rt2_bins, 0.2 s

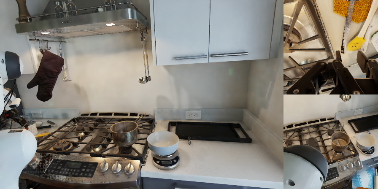R 262 692 178, 43 20 -88, -20 97 12, 35. Camera -12 -566 587, 75 61 -25, 61 -79 -8

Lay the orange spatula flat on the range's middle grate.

0 122 141 126 130 127 126 155
